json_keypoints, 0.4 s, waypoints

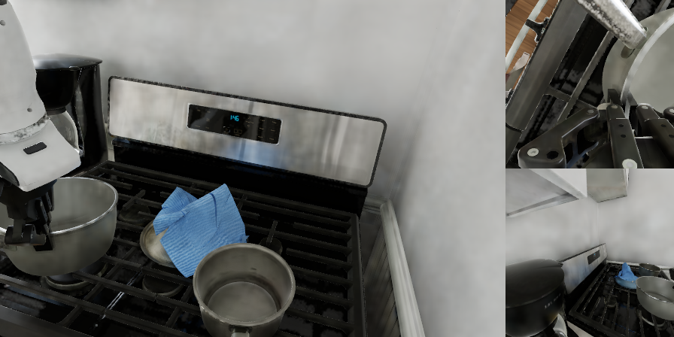R 351 -181 140, 16 17 -97, 73 64 23, 8. Camera 124 -605 474, 83 35 -43, 43 -90 10
{"arm": {"points": [332.0, -201.5, 256.7, 341.1, -190.2, 136.8, 361.6, -172.1, 143.3]}}

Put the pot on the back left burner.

{"arm": {"points": [382.9, -185.6, 314.0, 396.7, -173.3, 195.0, 411.6, -160.6, 199.7]}}
